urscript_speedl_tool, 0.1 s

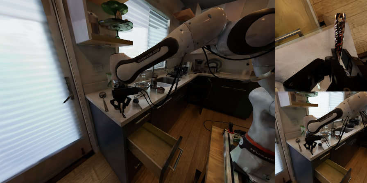R -102 327 484, 1 100 0, -91 0 -41, 17. Camera 377, 0 37 93, 100 -1 0

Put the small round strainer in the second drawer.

speedl(in_tool([0.107, -0.118, -0.041, 0.00, 0.02, 0.19]), a=5)
rq_move(255)
